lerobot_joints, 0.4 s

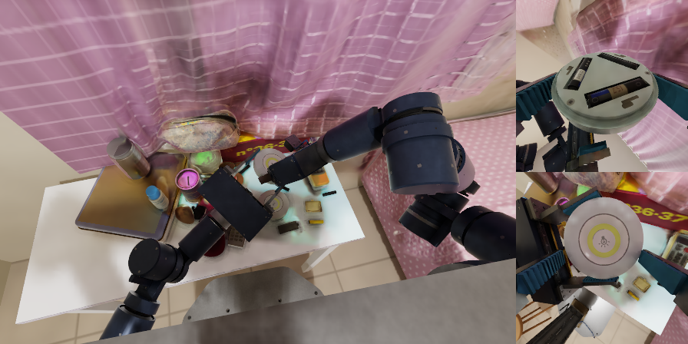R joints 141 -91 34 117 40 -107 -123, 424 -108 214, 31 42 -86, 47 -85 -25, 92. L joints -65 -117 131 -98 -69 24 -63, 442 -93 205, 58 -80 16, 76 60 26, 91. Torso joints 557. Base. Head -10 60. Camera 151 -12 701, 49 -8 -87, -17 -99 0
{"right_j1.pos": 140.9, "right_j2.pos": -91.1, "right_j3.pos": 34.2, "right_j4.pos": 116.6, "right_j5.pos": 40.1, "right_j6.pos": -106.9, "right_j7.pos": -122.6, "right_grip.pos": 100, "left_j1.pos": -65.3, "left_j2.pos": -116.9, "left_j3.pos": 130.6, "left_j4.pos": -98.0, "left_j5.pos": -69.4, "left_j6.pos": 23.6, "left_j7.pos": -62.5, "left_grip.pos": 99, "t1.pos": 556.6, "forward.pos": 0.0, "left.pos": 0.0, "turn_left.pos": 0.0, "pan.pos": -9.9, "tilt.pos": 60.1}

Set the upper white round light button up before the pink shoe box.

{"right_j1.pos": 142.3, "right_j2.pos": -91.5, "right_j3.pos": 34.2, "right_j4.pos": 112.6, "right_j5.pos": 40.6, "right_j6.pos": -104.9, "right_j7.pos": -124.2, "right_grip.pos": 100, "left_j1.pos": -65.5, "left_j2.pos": -117.1, "left_j3.pos": 130.9, "left_j4.pos": -98.1, "left_j5.pos": -69.2, "left_j6.pos": 23.7, "left_j7.pos": -62.5, "left_grip.pos": 82, "t1.pos": 556.6, "forward.pos": 0.0, "left.pos": 0.0, "turn_left.pos": 0.0, "pan.pos": -9.9, "tilt.pos": 59.9}
